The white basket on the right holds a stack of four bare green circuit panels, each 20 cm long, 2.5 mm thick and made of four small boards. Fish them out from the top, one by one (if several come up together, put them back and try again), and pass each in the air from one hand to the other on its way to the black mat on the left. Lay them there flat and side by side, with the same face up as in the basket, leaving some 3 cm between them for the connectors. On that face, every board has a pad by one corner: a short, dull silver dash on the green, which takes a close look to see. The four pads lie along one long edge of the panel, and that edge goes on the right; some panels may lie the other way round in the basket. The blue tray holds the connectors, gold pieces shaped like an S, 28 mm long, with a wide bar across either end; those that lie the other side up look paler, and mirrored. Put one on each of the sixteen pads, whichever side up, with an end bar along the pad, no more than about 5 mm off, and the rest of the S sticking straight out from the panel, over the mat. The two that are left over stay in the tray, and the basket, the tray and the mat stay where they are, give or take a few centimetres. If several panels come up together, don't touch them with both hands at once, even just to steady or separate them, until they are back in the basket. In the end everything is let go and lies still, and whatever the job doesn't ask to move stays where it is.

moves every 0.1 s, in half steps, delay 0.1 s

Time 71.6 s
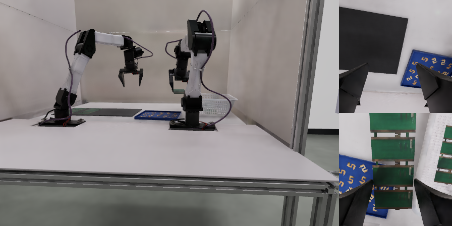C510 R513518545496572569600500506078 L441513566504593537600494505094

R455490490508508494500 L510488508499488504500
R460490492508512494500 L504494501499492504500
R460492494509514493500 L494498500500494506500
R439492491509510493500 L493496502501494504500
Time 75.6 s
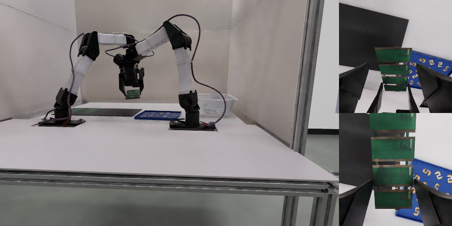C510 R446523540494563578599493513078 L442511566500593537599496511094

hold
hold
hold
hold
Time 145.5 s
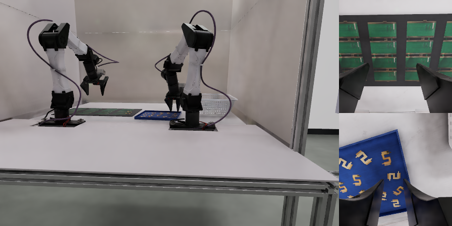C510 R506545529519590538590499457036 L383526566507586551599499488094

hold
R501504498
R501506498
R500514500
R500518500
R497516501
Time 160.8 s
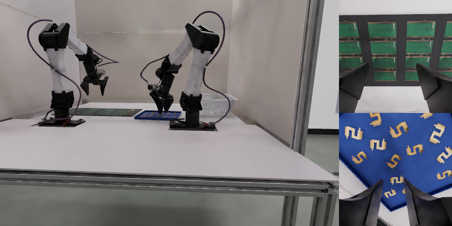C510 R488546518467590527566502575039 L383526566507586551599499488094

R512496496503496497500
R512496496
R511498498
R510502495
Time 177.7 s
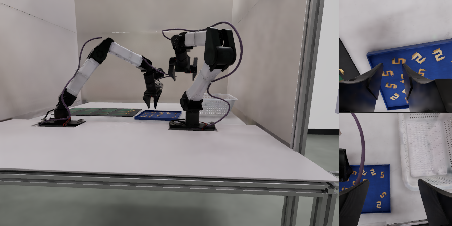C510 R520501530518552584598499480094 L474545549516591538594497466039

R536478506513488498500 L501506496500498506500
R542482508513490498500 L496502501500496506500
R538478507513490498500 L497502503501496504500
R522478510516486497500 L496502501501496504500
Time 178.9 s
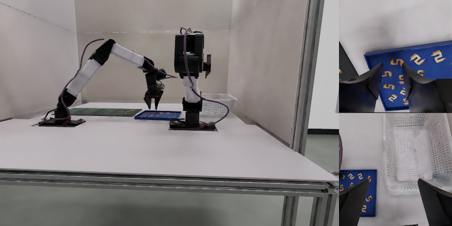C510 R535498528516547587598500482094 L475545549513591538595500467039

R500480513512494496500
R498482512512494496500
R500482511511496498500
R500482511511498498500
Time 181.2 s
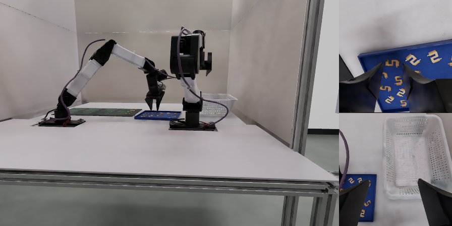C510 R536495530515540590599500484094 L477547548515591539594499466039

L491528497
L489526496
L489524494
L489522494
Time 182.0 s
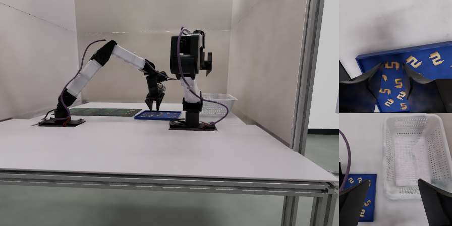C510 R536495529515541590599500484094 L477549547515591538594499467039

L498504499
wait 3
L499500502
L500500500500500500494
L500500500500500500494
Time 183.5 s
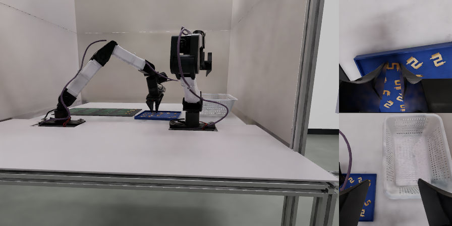C510 R536495529515541590599500484094 L477550547515591539595499467027

L496468501
L499462502
L507452505
L510442508504502495500
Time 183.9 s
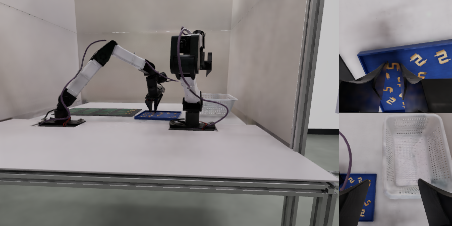C510 R536495529515541590599500484094 L475550546511592537595502467027

L499436515504500495500
L486436523505498493500
L460442535505496493500
L441440547505494491500
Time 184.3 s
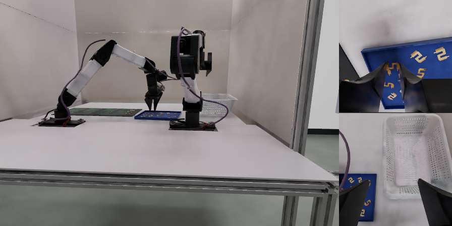C510 R536495529515541590599500484094 L474547546510593537595503468027

L430440554505494491500
L433438559507494487500
L440444557507496486500
L440452551507498486500
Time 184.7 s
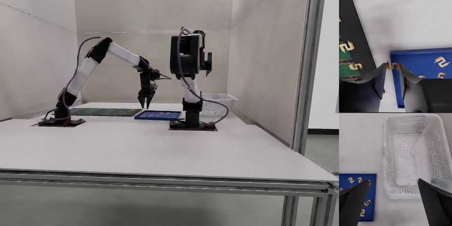C510 R536495529515541590599500484094 L461545553505593537596505474027

L439454553505500485500
L438454555505500485500
L442454556508500484500
L441456553508500484500
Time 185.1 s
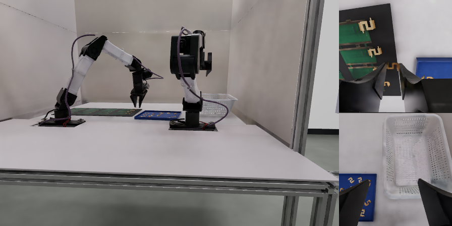C510 R536495529515541590599500484094 L448544560502593537598506479027

L441460553508500484500
L443460554508500484500
L440462555507500486500
L440464555507500486500
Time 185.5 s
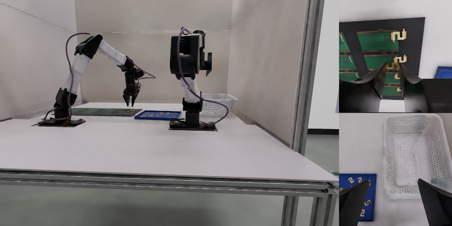C510 R536495529515541590599500484094 L436544567501593537599505484027

L441466553509502486500
L447472549509502486500
L457476544509504486500
L469476540512506485500
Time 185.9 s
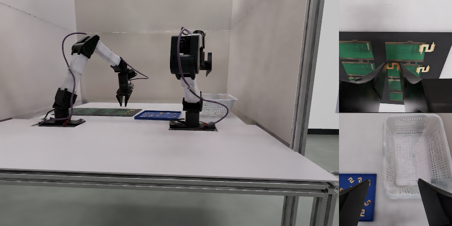C510 R536495529515541590599500484094 L424545574499593536599505489027

L481476536512506485500
L487476530511506487500
L496468528511506487500
L501470526511506487500
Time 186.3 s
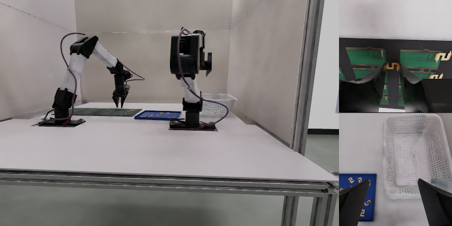C510 R536495529515541590599500484094 L418547577499593536599505490027

L500474523511506487500
L501476522511506487500
L499480521508504488500
L498478523508504488500
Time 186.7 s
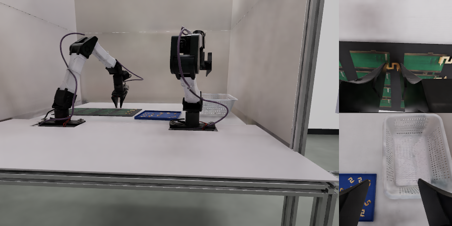C510 R536495529515541590599500484094 L416548578499593537599504490027

L500476523508504488500
L505476521508506488500
L509476516508506488500
L512476515508506488500
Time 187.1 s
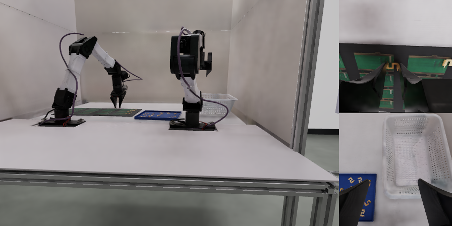C510 R536495529515541590599500484094 L414548580500593537600504491027

L512476513508506490500
L511476512508506490500
L511476512507504492500
L507478509507502492500
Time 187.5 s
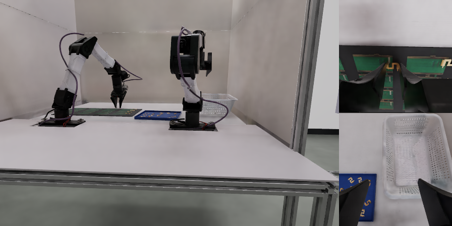C510 R536495529515541590599500484094 L415548580502593538599502490027

L504480506506502494500
L502486505
L501494503
hold
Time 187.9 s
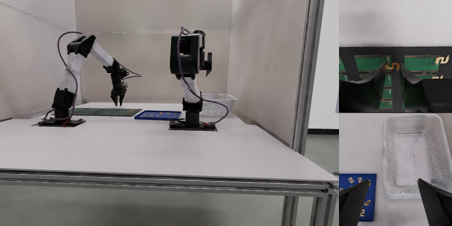C510 R536495529515541590599500484094 L415545582506591541599499488027

L499506497
L499506497
L499506497
L499506497
L499506497
L499506497
L499506497
L499506497
L499506497
L498504499
L500504500
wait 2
L500504500
L500506500
L500508500
L500516500
L500520500
L500520500
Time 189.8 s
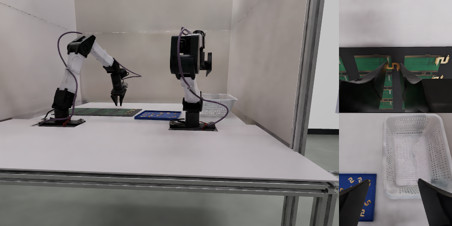C510 R536495529515541590599500484094 L415546581506591541599499488027

L499520502
L501520504
L501516504
L499516504
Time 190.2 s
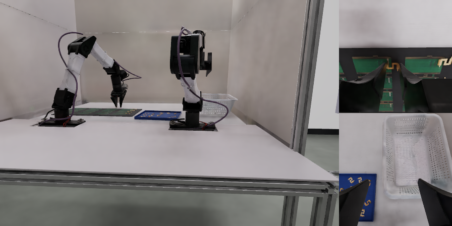C510 R536495529515541590599500484094 L415548581506591540599499488027

L499514504
L499510504
L499508504
L499506504
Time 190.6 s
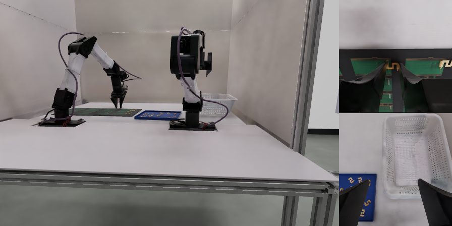C510 R536495529515541590599500484094 L415549581506591540599499488027

L499506504
L499506504
L499506504
L497504501
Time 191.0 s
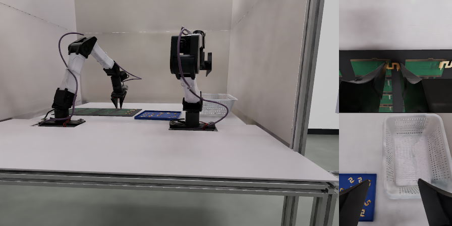C510 R536495529515541590599500484094 L415550581506591540599499488027

hold
hold
hold
L500500500500500500518
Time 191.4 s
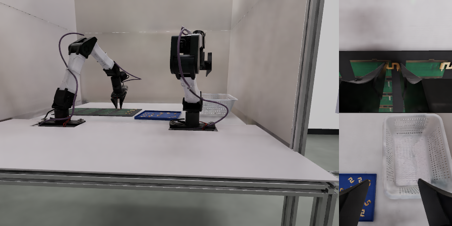C510 R536495529515541590599500484094 L415550582506591540599499489027

L500500500499500502518
L500500500499500502515
L487500502500496506500
L487500502500496506500
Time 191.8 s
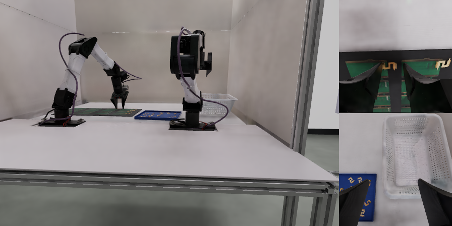C510 R536495529515541590599500484094 L417550581509591540599496487043

L487500502500496506500
L487500502500496506500
L487486502500496506500
L487472502500496506500
L487468502501496504500
L499462504
L514452503
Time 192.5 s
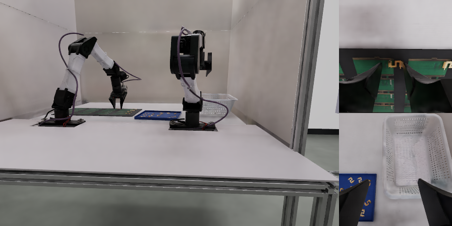C510 R536495529515541590599500484094 L413550581503592539599501490044

L524440504505504493500
L549436488506506494494
L572438470507506492494
L591444452507506492494
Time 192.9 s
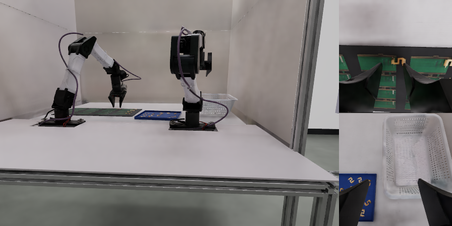C510 R536495529515541590599500484094 L413548580501593537599503490041

L607444442508506488500
L605446444508504488500
L597450443508500488500
L592454443507498487500
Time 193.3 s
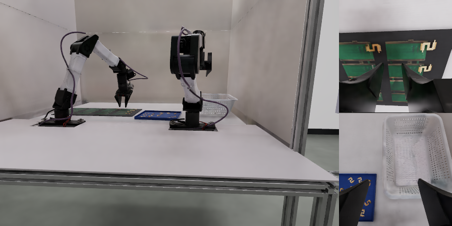C510 R536495529515541590599500484094 L426546572502593537599504485037

L595454442507498487500
L597454443507498487500
L598454444509498486500
L600458444507498486500
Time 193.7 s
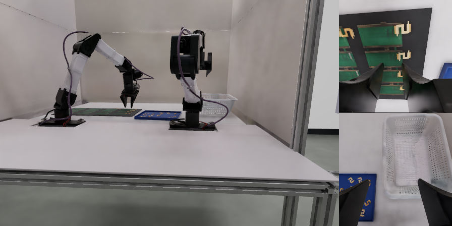C510 R536495529515541590599500484094 L437545563502593537598505483037

L597468443507498487500
L597474441504498489500
L595482440501498490500
L569490454498498493500
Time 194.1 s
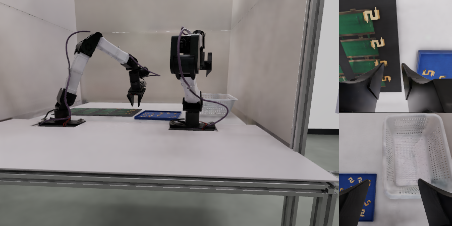C510 R536495529515541590599500484094 L449542555505591540598503481037

L560498457498498493500
L554498462500496494500
L558498461500498494500
L562496463500500494500
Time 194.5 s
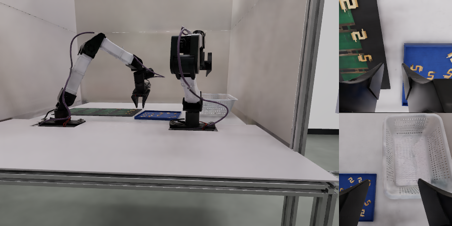C510 R536495529515541590599500484094 L456544549505592540598503482037

L556494462501500492500
L544490473501498492500
L536490477501498492500
L535492480500498494500
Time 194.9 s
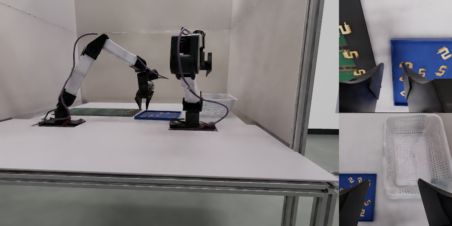C510 R536495529515541590599500484094 L461545545505591540598503481037

L537494479500500494500
L538494477500500494500
L537494475498502493500
L536492477499502491500
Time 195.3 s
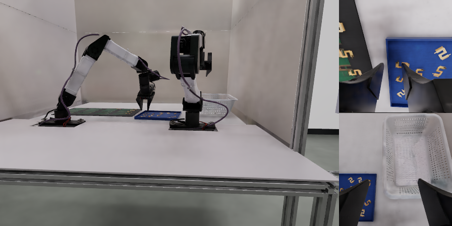C510 R536495529515541590599500484094 L463547544504591540598503481037

L532490482499500491500
L529488485501500492500
L528486487501500492500
L528486487501500492500
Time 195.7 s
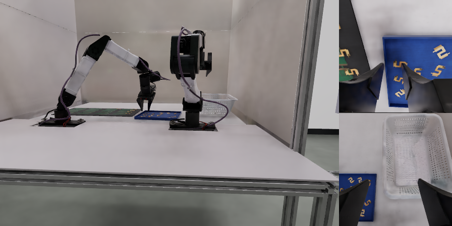C510 R536495529515541590599500484094 L464547543504592540598503481037

L526486486501502492500
L526486488499502491500
L523486489500502494500
L517488493500500494500
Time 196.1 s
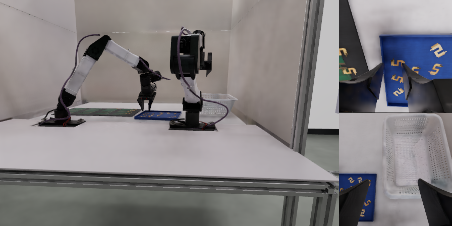C510 R536495529515541590599500484094 L465547542506591541598502481037

L510494495
L501500496
hold
hold
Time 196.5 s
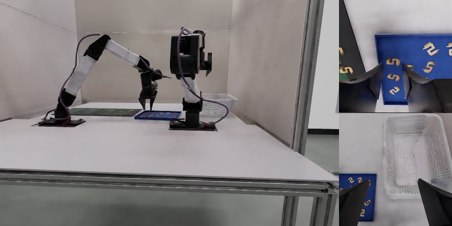C510 R536495529515541590599500484094 L467546542507591541598500481037

hold
hold
hold
hold
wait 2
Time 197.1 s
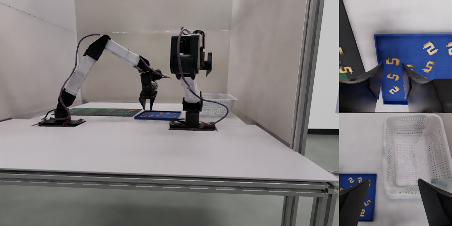C510 R536495529515541590599500484094 L467546542508591541598500481037

L498504499
L498506499
L498512499499502502500
L498518499499504502500
L498520499
L498524499
L496530499499506502500
L494532498499506504500
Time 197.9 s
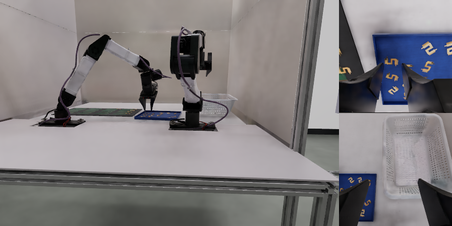C510 R536495529515541590599500484094 L468546542509591541598499481037

L494532498499506504500
L496528499499506502500
L496524501
L494522500
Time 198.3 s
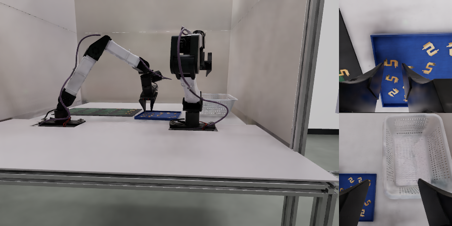C510 R536495529515541590599500484094 L468548541509591540598499480037

L496516501
L496516501
L494516500
L494514500
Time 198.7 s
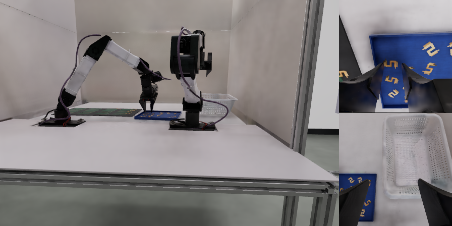C510 R536495529515541590599500484094 L468549541510591540598498479037

L498510499
L500506500
hold
hold
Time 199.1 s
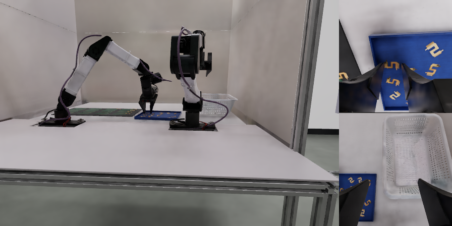C510 R536495529515541590599500484094 L468550541509591540597500478037

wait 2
L500502500
L498502499499500502494
L498502499499500502494
L498502499499498502488
L497502501499498502488
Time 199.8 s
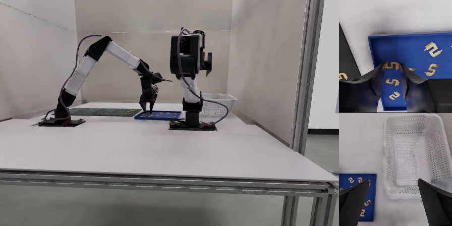C510 R536495529515541590599500484094 L468550541510591540597499478031

L496502501499498502488
L496502501499498502488
L496502499499500502494
L496502499499500502494
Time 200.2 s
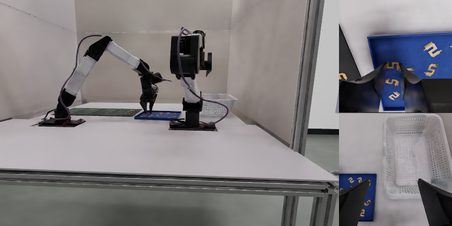C510 R536495529515541590599500484094 L468550541510591540597499478027

L496486499499500502494
L498472499499500502504
L498466499
L503462503
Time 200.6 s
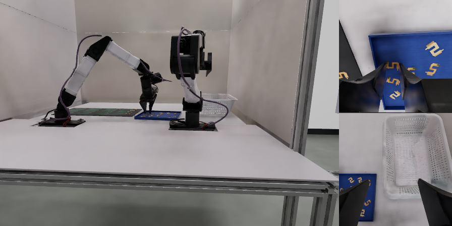C510 R536495529515541590599500484094 L467550541508592539597501478027

L509452505504500495500
L510444508505500493500
L497438514505498493500
L484434522505498491500
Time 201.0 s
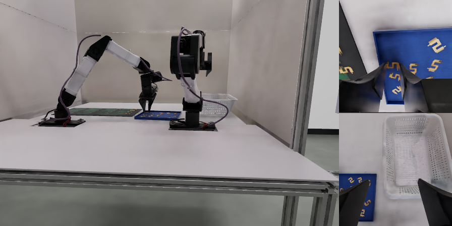C510 R536495529515541590599500484094 L466548540506593537597503478027

L458438534505496491500
L438438548508496490500
L430440549508496488500
L428446549507498487500
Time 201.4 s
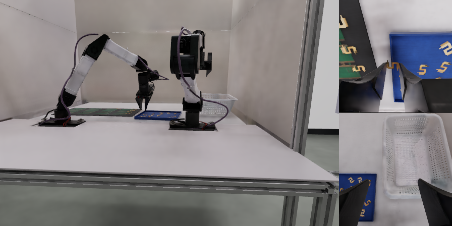C510 R536495529515541590599500484094 L458545544502593537598505481027

L437452548507500486500
L437458548507502486500
L434462549507502486500
L433462551510502484500
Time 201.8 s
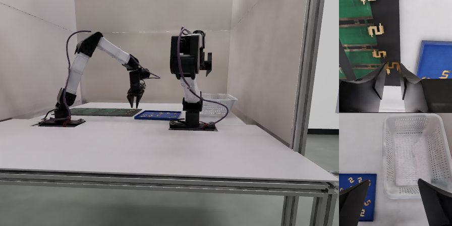C510 R536495529515541590599500484094 L445544550500593536599506485027

L435462551510502484500
L437464552510504484500
L436466554512504485500
L437470552512504485500
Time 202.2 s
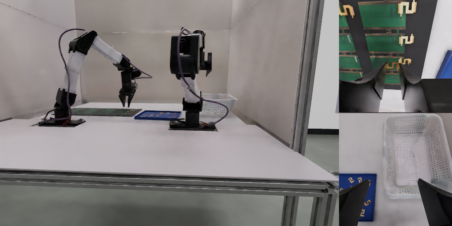C510 R536495529515541590599500484094 L432543557500594535599505488027

L463470538511506487500
L470474536513506488500
L477478534513506488500
L473484533513506488500
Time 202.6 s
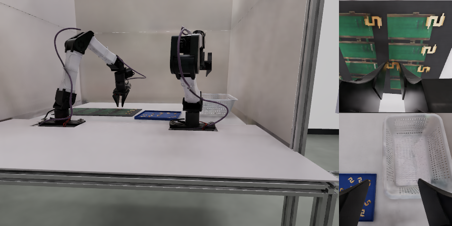C510 R536495529515541590599500484094 L422544562499594535599505489027

L471482534513504488500
L480478533514504486500
L493472527515504486500
L500472525515504486500
